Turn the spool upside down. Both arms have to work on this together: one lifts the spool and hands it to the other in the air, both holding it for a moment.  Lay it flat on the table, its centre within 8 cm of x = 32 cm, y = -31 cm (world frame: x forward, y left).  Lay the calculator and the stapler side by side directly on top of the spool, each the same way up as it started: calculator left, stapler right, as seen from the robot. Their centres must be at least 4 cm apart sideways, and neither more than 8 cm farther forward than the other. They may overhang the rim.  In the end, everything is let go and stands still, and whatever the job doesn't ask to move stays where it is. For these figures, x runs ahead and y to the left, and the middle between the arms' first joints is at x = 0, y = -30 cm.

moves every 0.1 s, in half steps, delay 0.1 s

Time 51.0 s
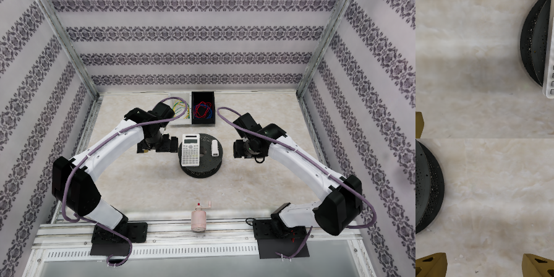C555 R538688365499592540600499505051 L453688365499598522600501503092

done
